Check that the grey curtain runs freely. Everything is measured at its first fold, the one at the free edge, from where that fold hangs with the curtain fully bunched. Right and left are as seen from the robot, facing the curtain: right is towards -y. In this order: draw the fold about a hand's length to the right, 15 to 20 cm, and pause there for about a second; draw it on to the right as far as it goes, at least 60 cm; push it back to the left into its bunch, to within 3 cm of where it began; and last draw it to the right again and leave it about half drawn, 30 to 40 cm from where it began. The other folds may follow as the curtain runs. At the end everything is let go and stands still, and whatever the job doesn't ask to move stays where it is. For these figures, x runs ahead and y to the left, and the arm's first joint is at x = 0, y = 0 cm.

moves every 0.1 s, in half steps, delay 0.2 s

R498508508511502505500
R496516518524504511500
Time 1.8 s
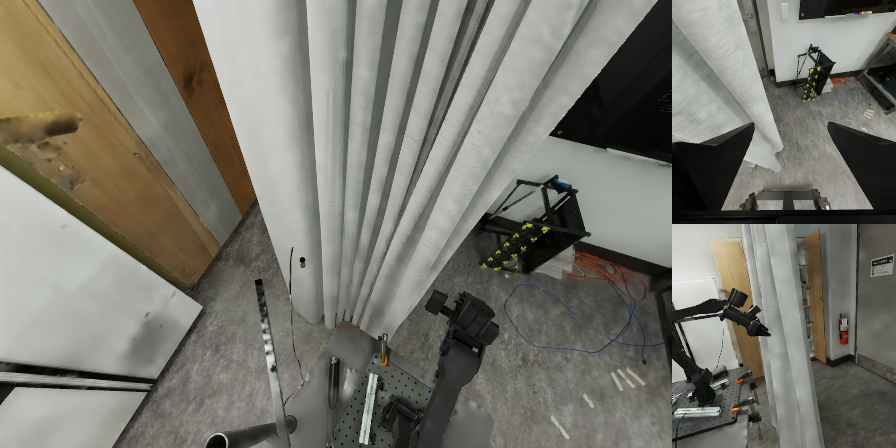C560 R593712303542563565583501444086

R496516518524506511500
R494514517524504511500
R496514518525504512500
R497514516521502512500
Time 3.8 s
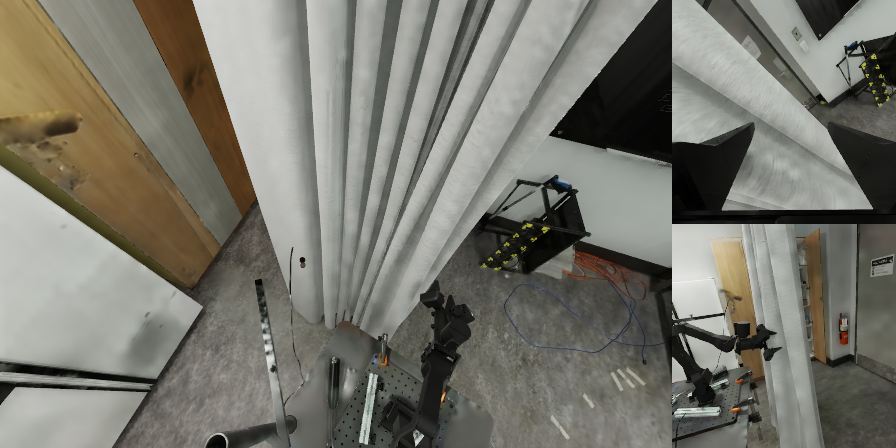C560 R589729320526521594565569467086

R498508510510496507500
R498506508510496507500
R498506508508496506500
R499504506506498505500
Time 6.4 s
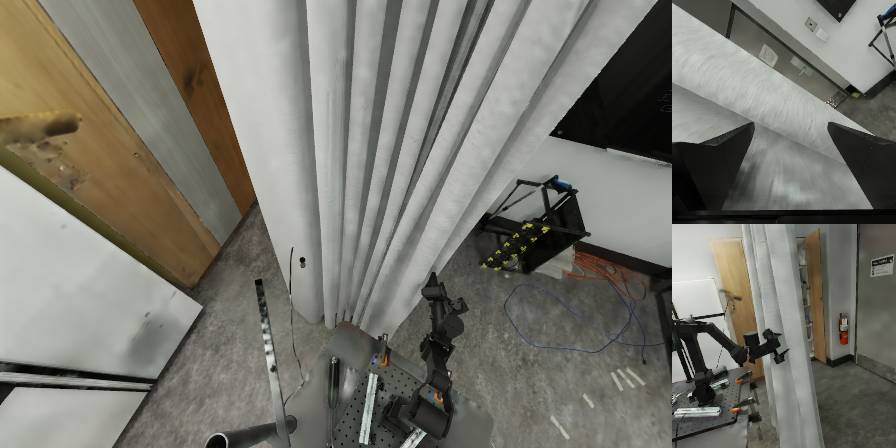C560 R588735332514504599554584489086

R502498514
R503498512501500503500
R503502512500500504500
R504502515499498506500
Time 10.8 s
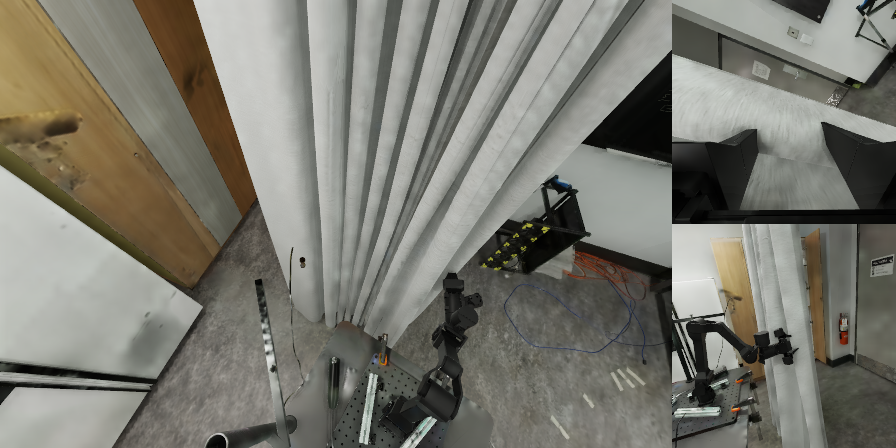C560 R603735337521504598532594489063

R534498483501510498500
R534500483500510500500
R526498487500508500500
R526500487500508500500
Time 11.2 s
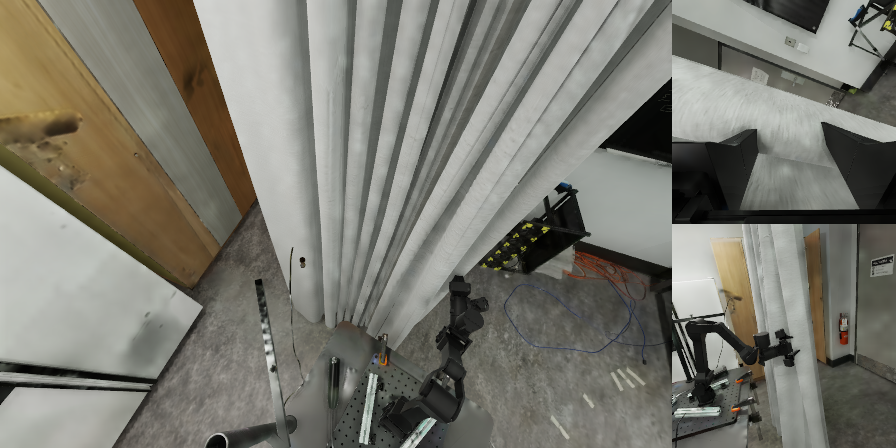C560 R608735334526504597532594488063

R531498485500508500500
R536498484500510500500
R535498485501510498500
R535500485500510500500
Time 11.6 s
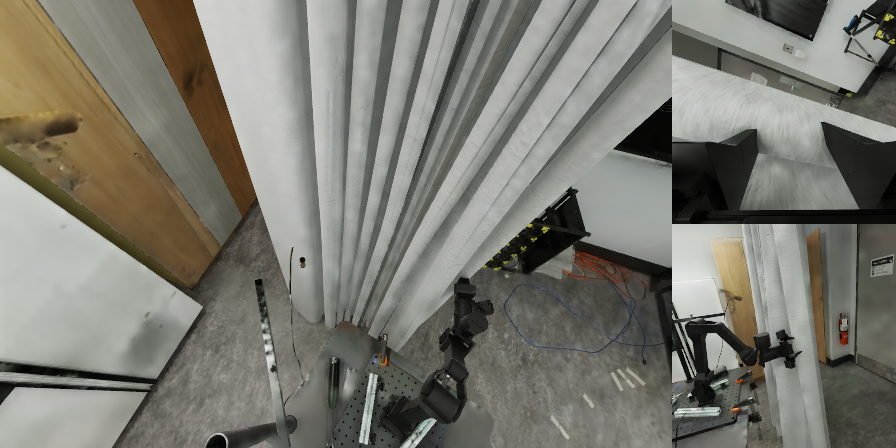C560 R613735332529504596531594487063

R538500484500510500500
R536498484500510500500
R526500487500506500500
R525498489500506500500
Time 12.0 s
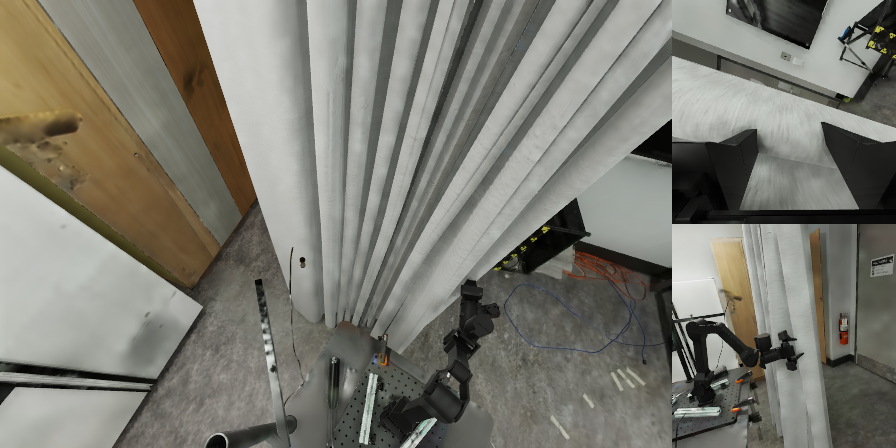C560 R618735330534504594530594485063

R530498487500508500500
R535498485501510498500
R538498484500510500500
R536500484500510500500
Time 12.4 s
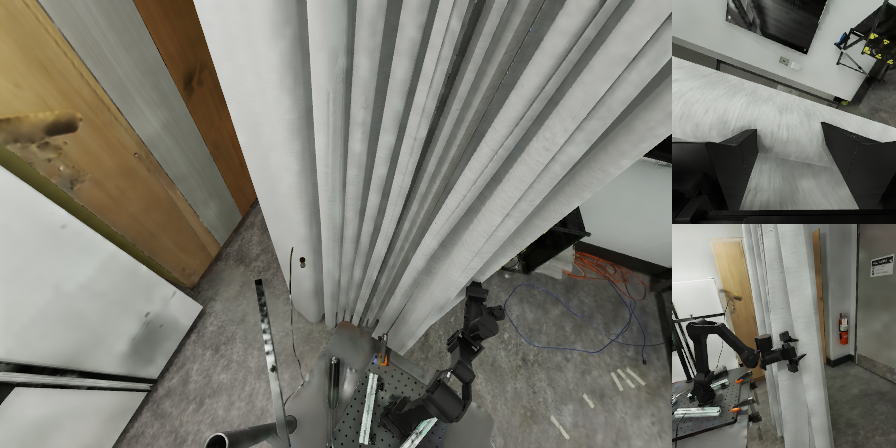C560 R623735329537504593530594484063

R537500482500510500500
R536500484500508500500
R525500489500506500500
R514500493
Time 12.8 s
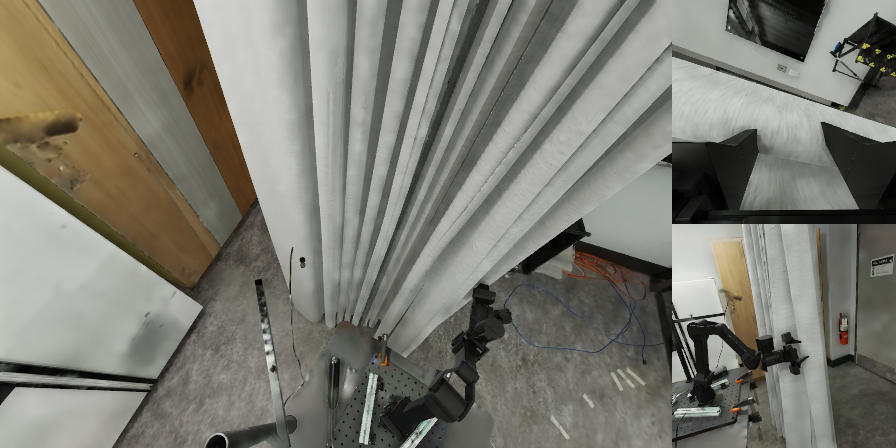C560 R628735326541504591529594483063

R507500494
R506500496
R506500496
R506498496
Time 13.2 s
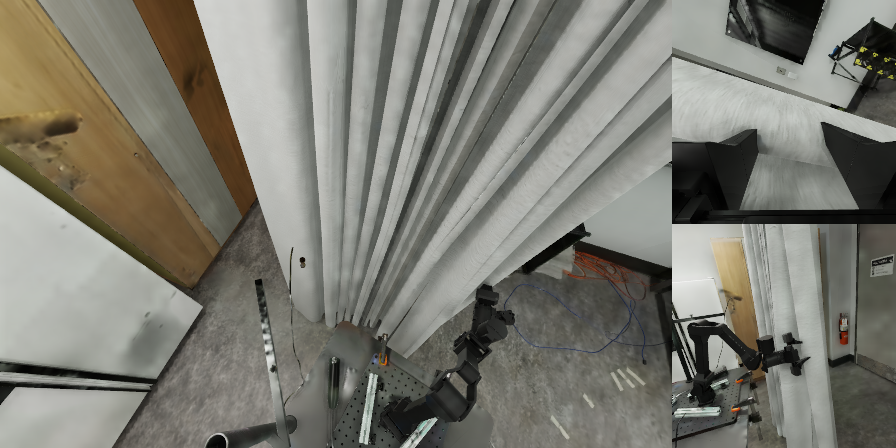C560 R630735326542504591529594483063

R506500496
R503500497
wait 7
R511500496500502500500
R522500490500504500500
R529498489501506498500
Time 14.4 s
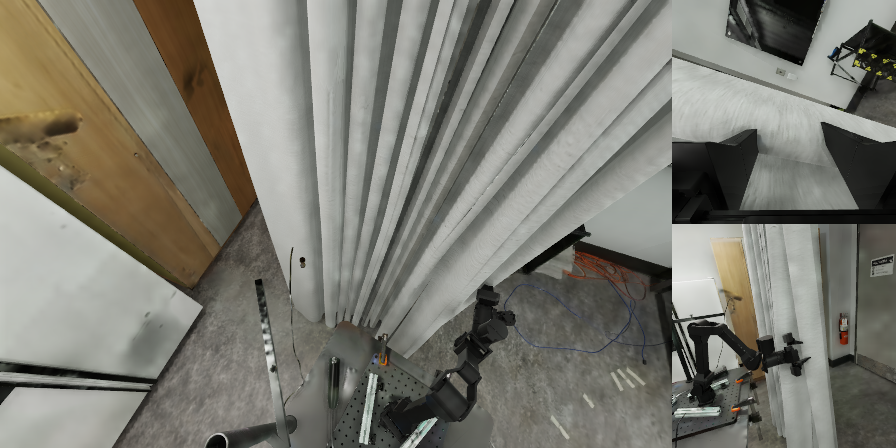C560 R631735325543504590529594483063

R529500489500506500500
R527500490500506500500
R530498487500506500500
R529500489500506500500
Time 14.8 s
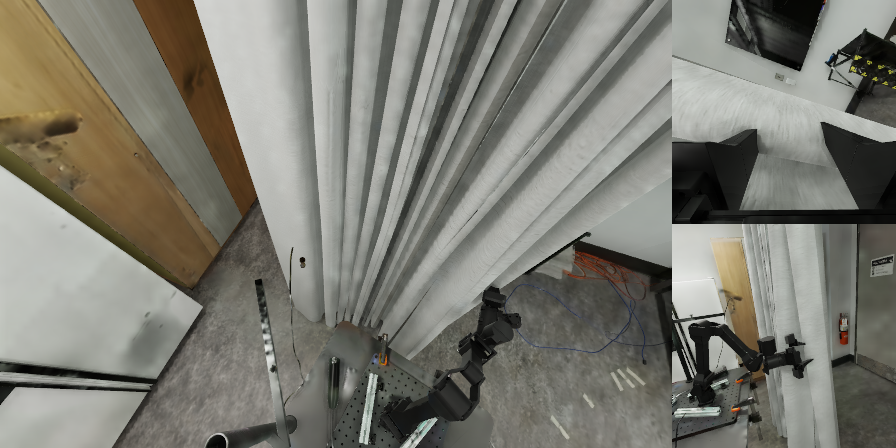C560 R637735323546503589528594482063

R524500491
R525500489500504500500
R527502490498506499500
R529500489498506499500
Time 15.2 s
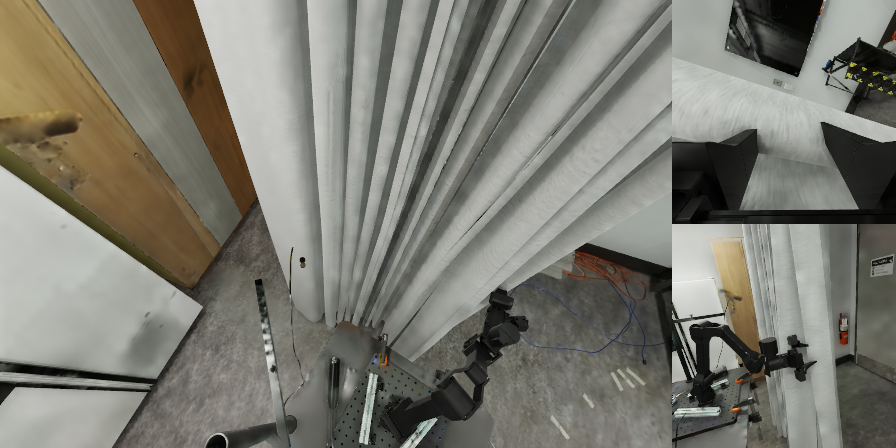C560 R641735321549503587527594481063

R529500489500506500500
R527500488
R527502490500504500500
R527504490500506500500
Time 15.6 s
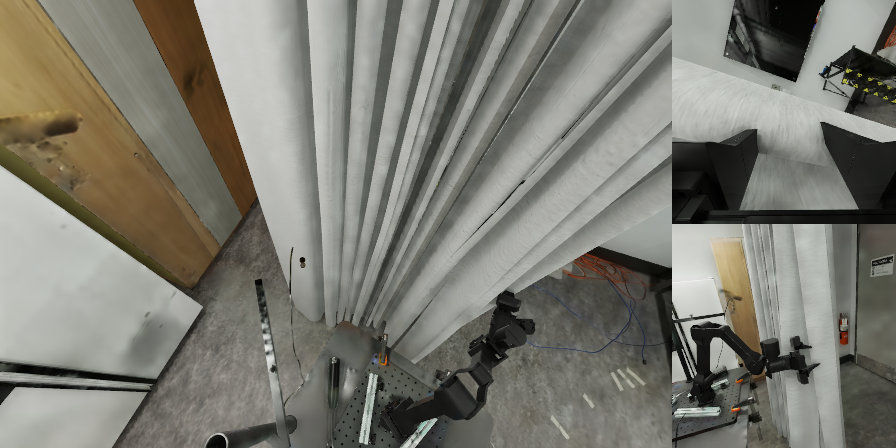C560 R648735319553504585526594480063

R526502492
R527502488498504499500
R529502489498504499500
R527500488500506500500
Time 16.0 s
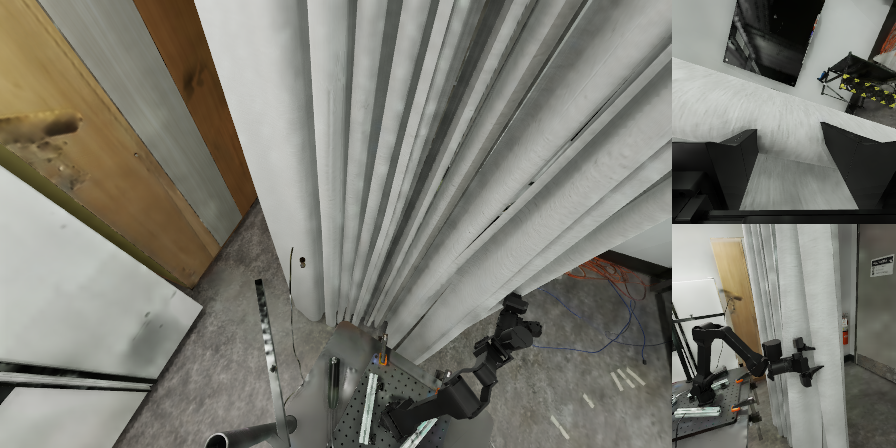C560 R653735317556503583526594479063

R527500490
R527502490500504500500
R529502489498506499500
R528504491
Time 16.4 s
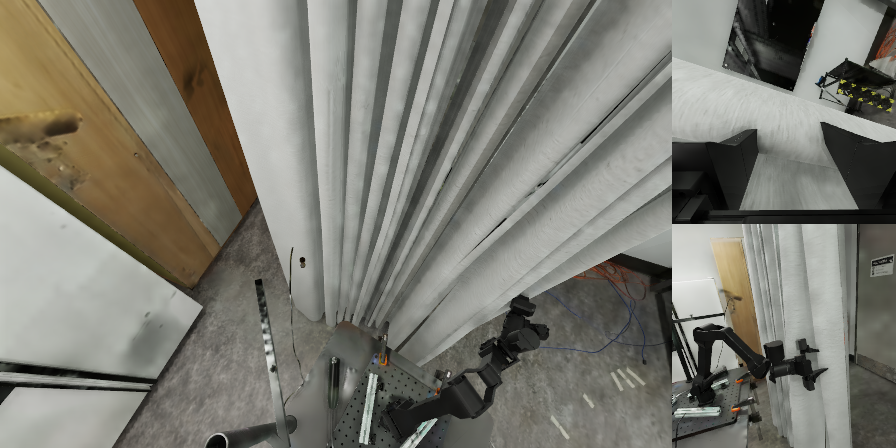C560 R659735315558503581525594478063

R527502490500504500500
R526502487
R527502490500504500500
R530504487499506502500
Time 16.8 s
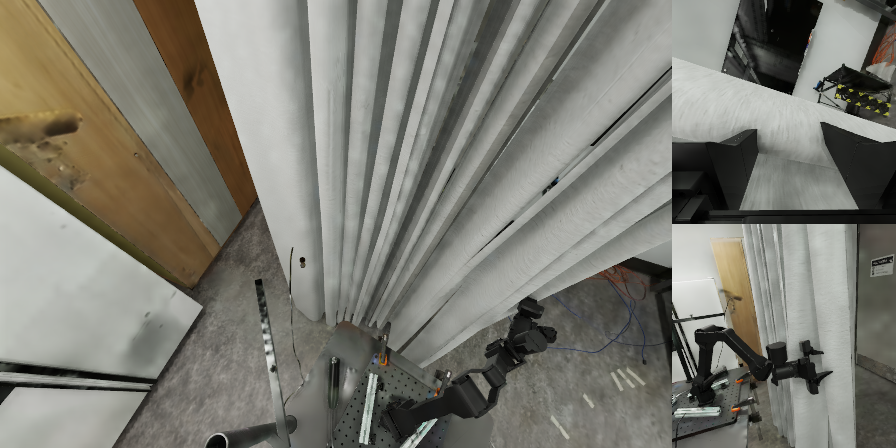C560 R664735313561503579525594478063

R529504489
R529502489498504499500
R529502489
R527502490500504500500
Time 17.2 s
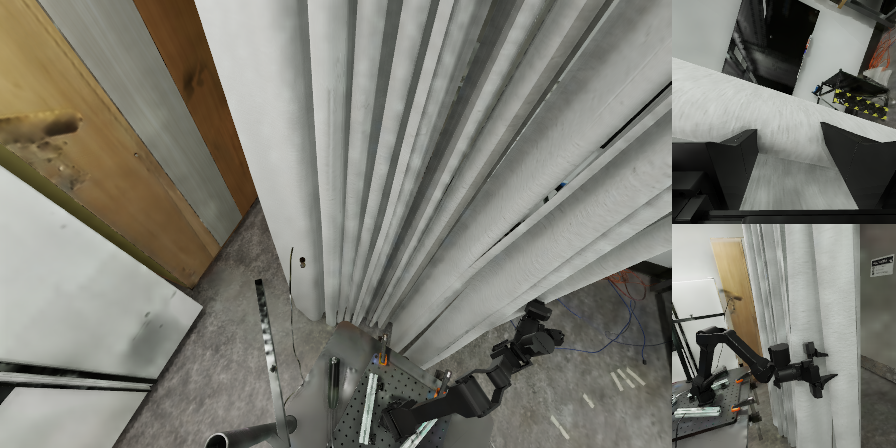C560 R670735311563503578524594477063

R524504491
R527504490497504501500
R528506491497504501500
R529506489499504502500
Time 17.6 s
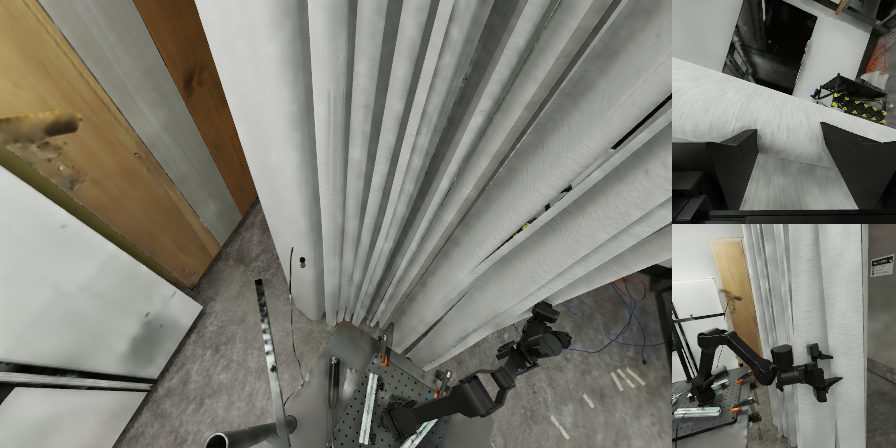C560 R675735309565503576523594476063

R527504490500504500500
R527506488
R527506488498504499500
R529502489
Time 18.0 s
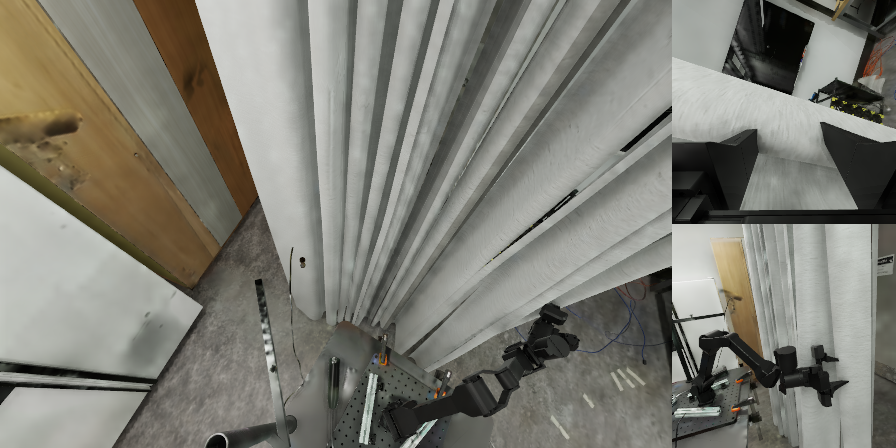C560 R681735307567503574522594476062

R527506490500504500500
R527506488499504502500
R526506487497504501500
R528506486497504501500
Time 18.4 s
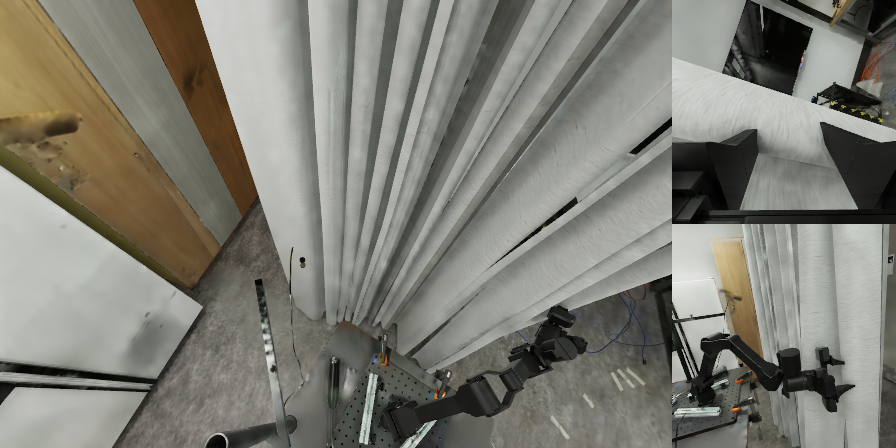C560 R686735305569503573522594475062

R527506488500504500500
R527506488500504500500
R528506486497504501500
R529506485497504501500
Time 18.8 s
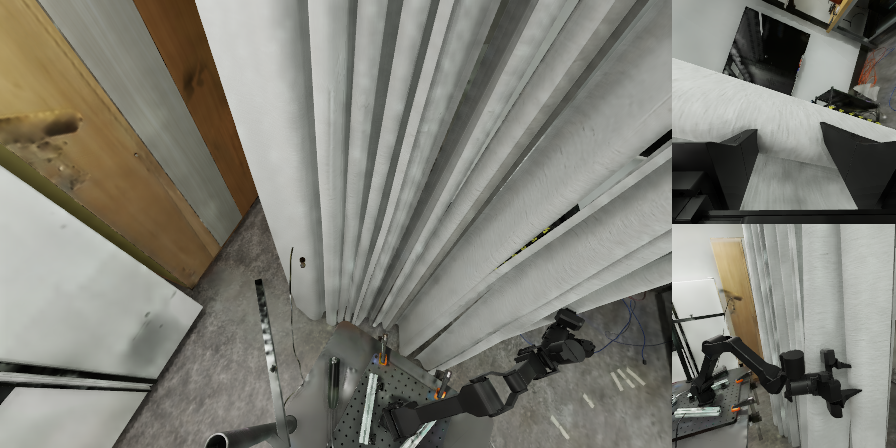C560 R692735303571503571521594475062

R526506487
R523508484500504500500
R523506484500506500500
R524510480499508502500
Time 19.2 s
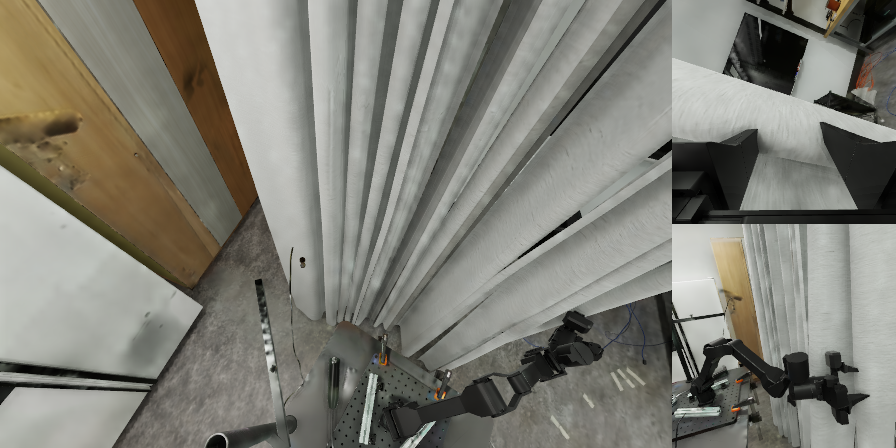C560 R697735300572503569521594474062

R524508480497506501500
R525508479497506501500
R525508479
R525508479499506502500
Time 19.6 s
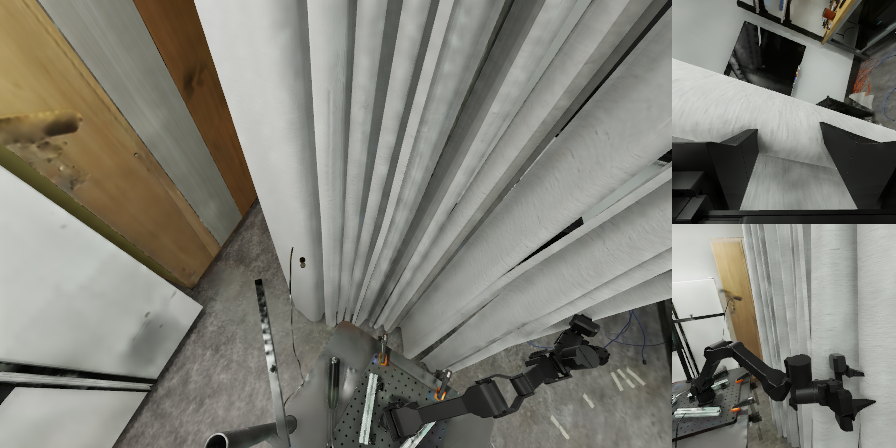C560 R702735297575503566520594473062

R522508481
R521508479498506499500
R522510477497508501500
R522508475499508502500
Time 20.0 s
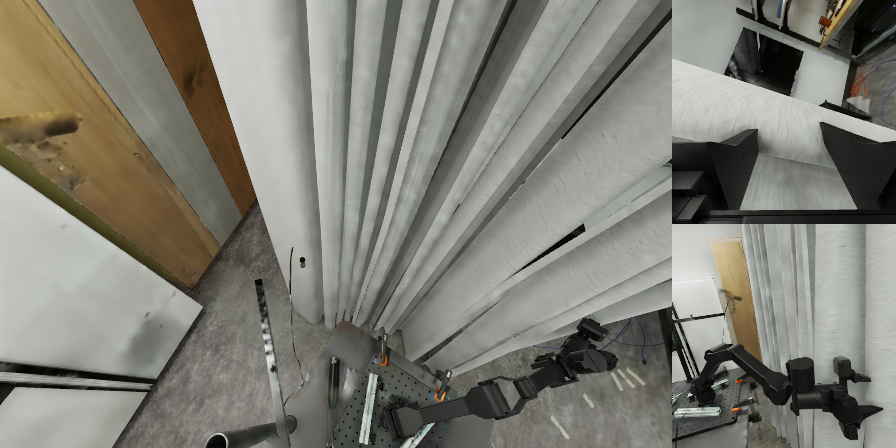C560 R706735293577503564519594473062

R521508474499508502500
R520510476499506502500
R522508475500506500500
R522508475497508501500
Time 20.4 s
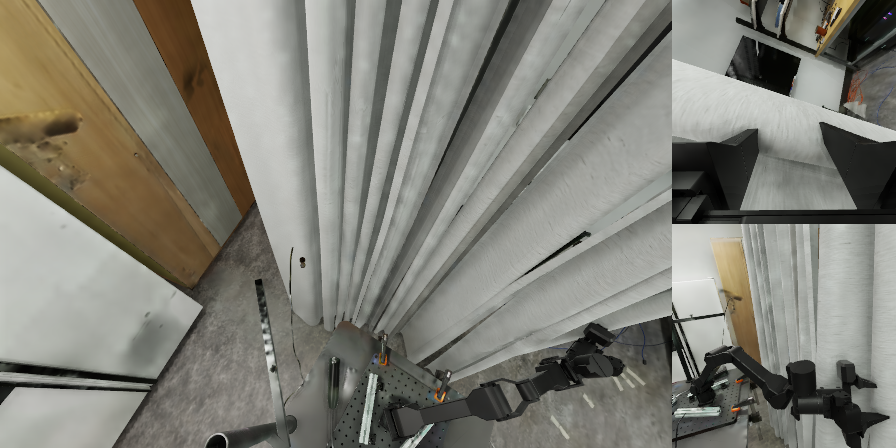C560 R710735289580503560517594471062

R519510478499506502500
R518508475499508502500
R519508473499508502500
R519510473499508502500
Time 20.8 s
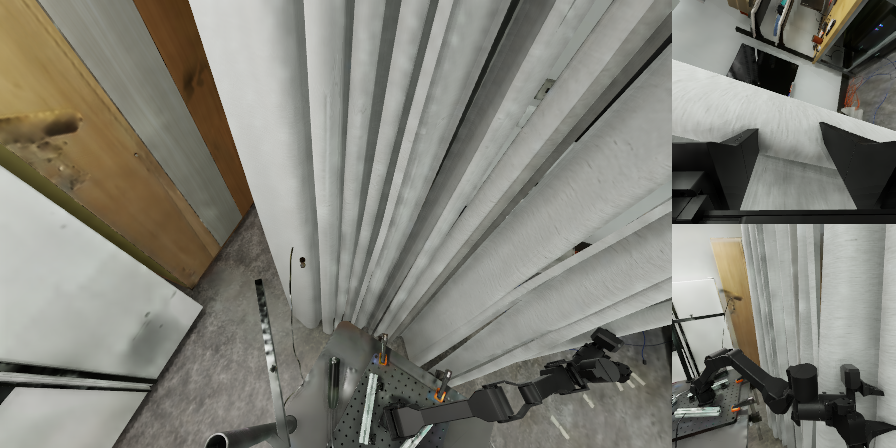C560 R714735284583503556516594471062

R520510472499508502500
R520508472499508502500
R518508471499508502500
R517508473499508502500
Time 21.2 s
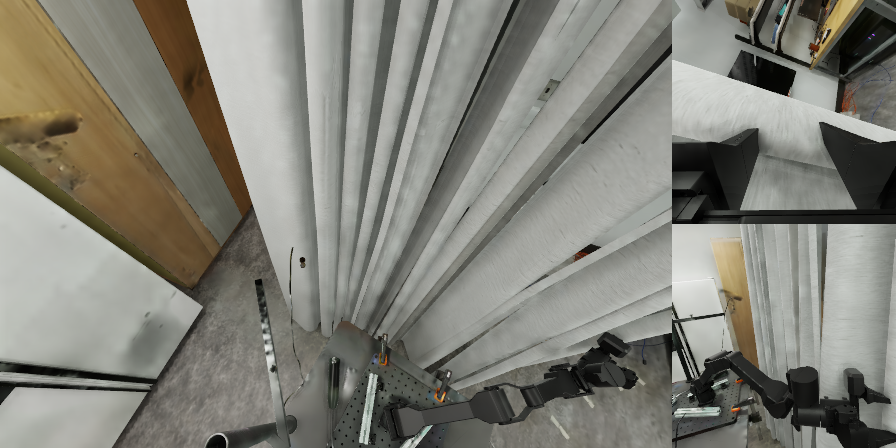C560 R718734280585503552515594470062

R517510473499508502500
R518510471500508500500
R519508469500510500500
R519510469499510502500
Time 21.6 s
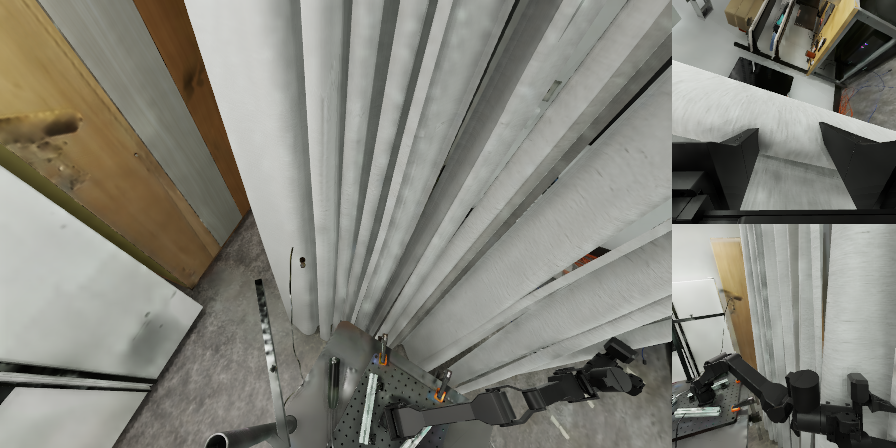C560 R721734275587504548514594468062

R516506470499510502500
R518508466499510502500
R518508466501510503500
R518508466501510503500
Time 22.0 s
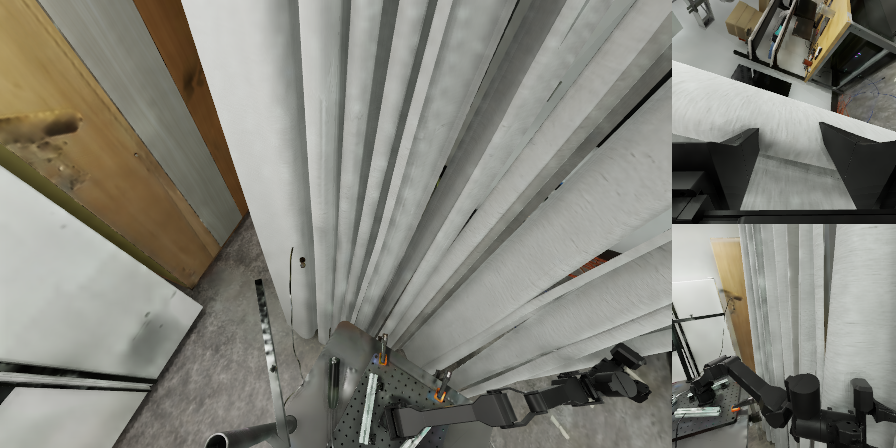C560 R724734270590503543512594467062

R515508467501508503500
R513508471501508503500
R512510473501508503500
R512508475502508501500
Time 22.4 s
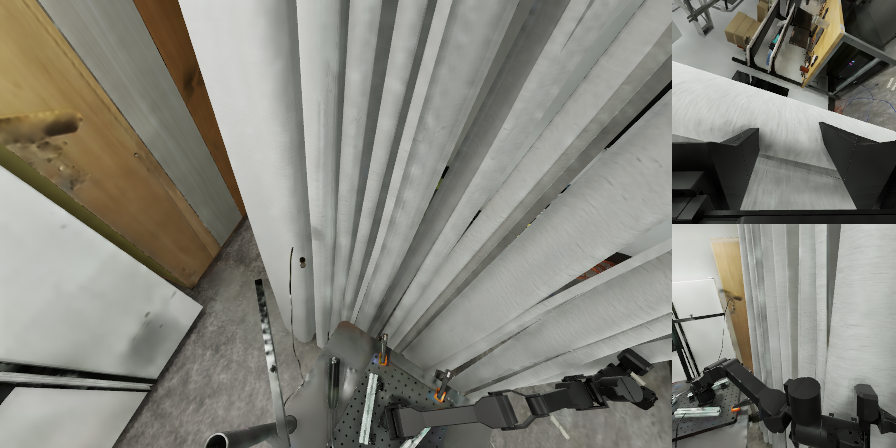C560 R727734265592504539510594466062

R511506476502508501500
R511510476501506503500
R508508477501506503500
R507508479501506503500
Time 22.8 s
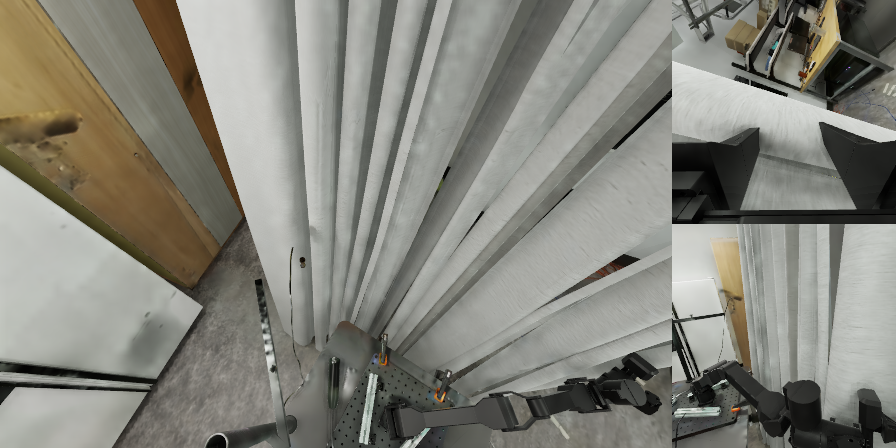C560 R729734262593503535510593466062

R507510484501506503500
R506508481
R506508481
R506510481501506503500
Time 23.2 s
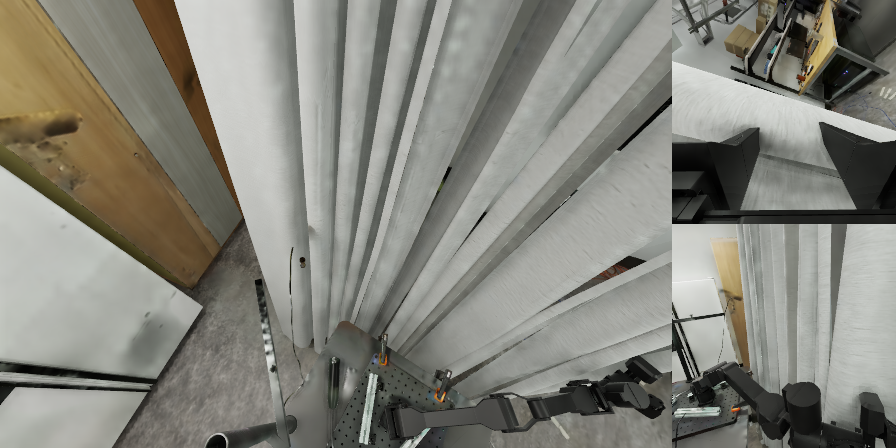C560 R730734260595504533508593465062

R506508481502506501500
R507510484502506501500
R508508482501506503500
R506510481501506503500
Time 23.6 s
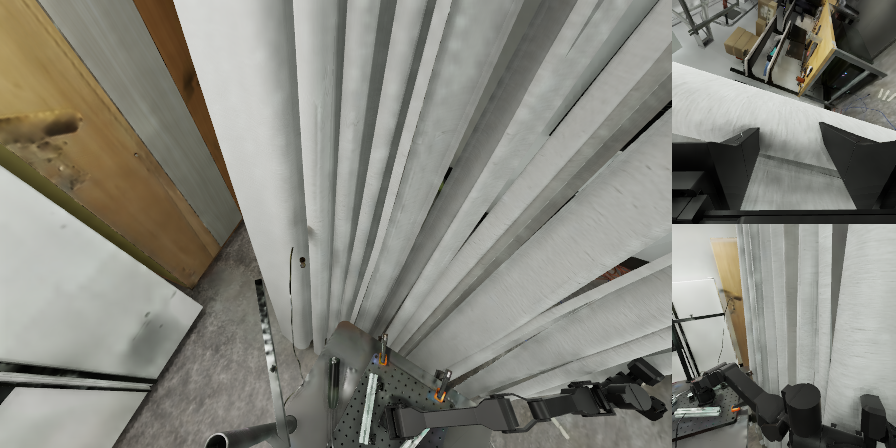C560 R731734258595504531508593465062

R506510481501506503500
R506508481503506503500
R507506479502506501500
R506508481502506501500
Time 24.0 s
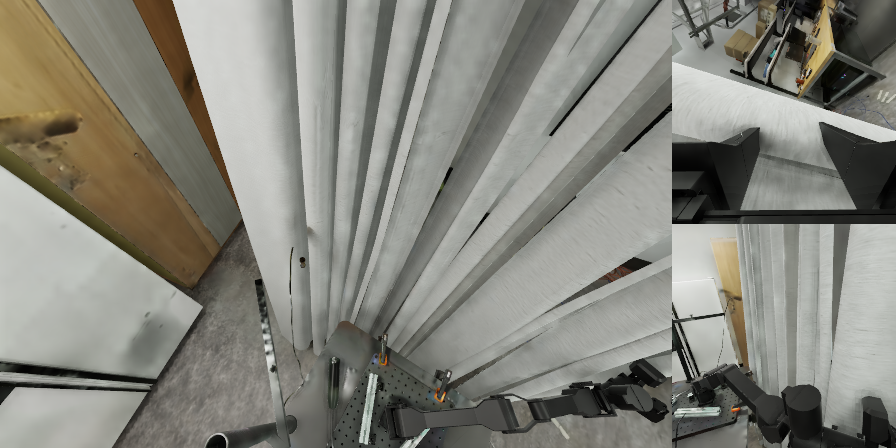C560 R732734257595503530508593465062

R506512483503504503500
R504510486
R502508486
R501510487
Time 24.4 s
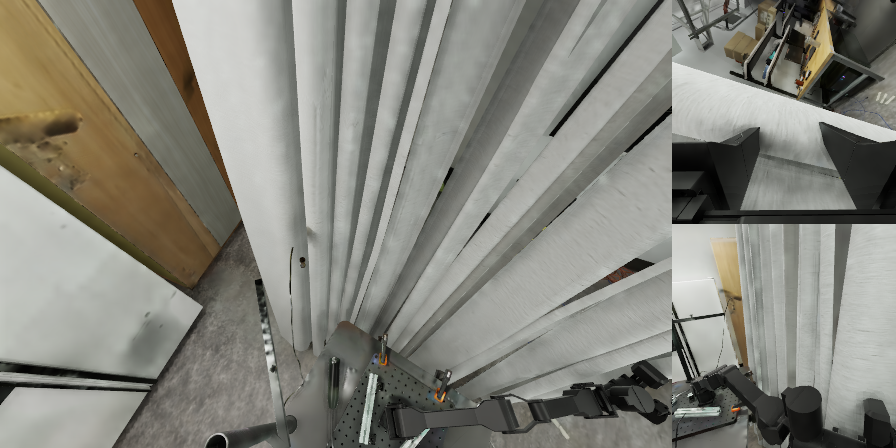C560 R732734256596503529507593464062

R503512488
R502510490
R502510490
R502508492
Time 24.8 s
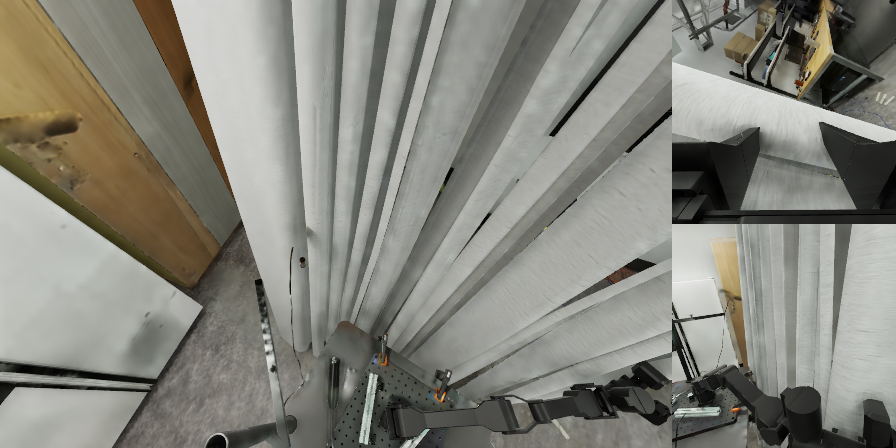C560 R732734255596504529507593464062

R501508494
R502508492
R502506495
R502506492
R501508494
R501510494
R502508492
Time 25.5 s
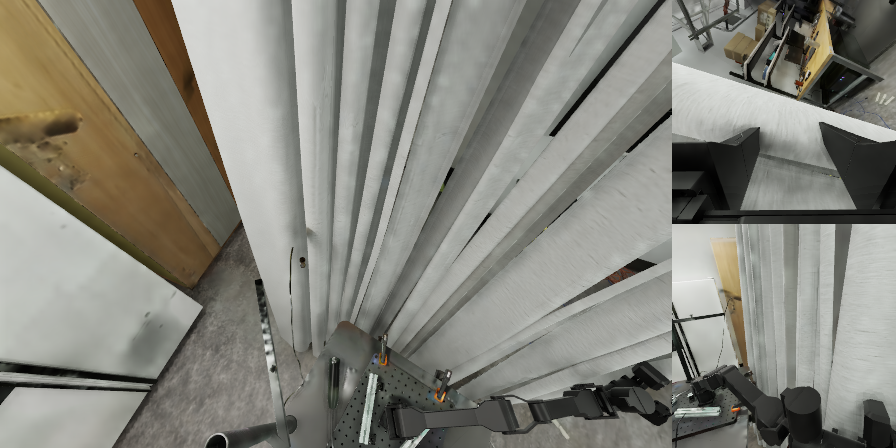C560 R732734255596503528507593464062

R502510495
R502510495
R496510505501500503500
R491508516501496503500
R487510523501494503500
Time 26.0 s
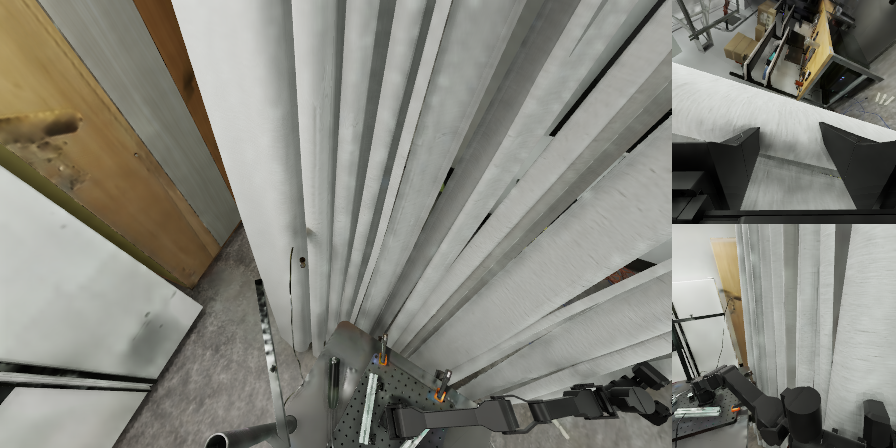C560 R732734255596503528507593464062

R487512529501492503500
R488512532501490503500
R486510531501490503500
R487510529501490503500
